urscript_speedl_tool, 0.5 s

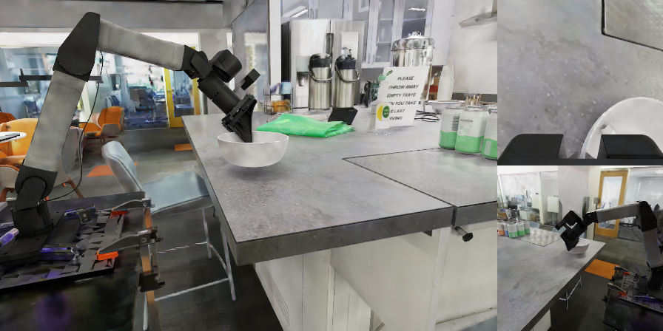R -8 157 801, 69 72 4, 32 -26 -91, 5. Camera 215, -1 27 96, 100 4 0

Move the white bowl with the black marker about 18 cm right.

speedl(in_tool([0.002, 0.006, 0.000, -0.01, 0.00, 0.00]), a=5)
rq_move(255)
